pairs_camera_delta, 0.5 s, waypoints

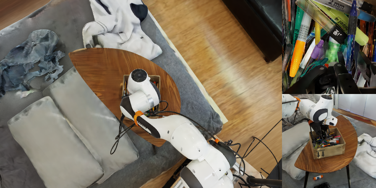R -40 40 1474, -9 36 93, -96 21 -17, 20. Camera 1503, 0 -26 -97

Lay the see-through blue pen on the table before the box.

position x=+0 y=+3 z=+4 rotation rx=+0.1 ry=+0.7 rz=+0.8 grip=-20
